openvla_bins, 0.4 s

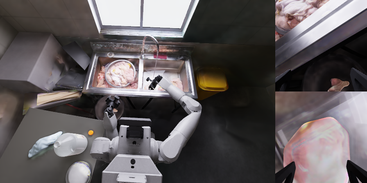R 160 -56 1397, -33 36 87, 48 -73 49, 78. L -242 77 1199, 6 -48 87, 81 54 24, 89. Camera 1124, 0 -40 -91

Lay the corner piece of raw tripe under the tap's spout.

127 134 137 126 129 127 223 128 128 128 128 128 128 253
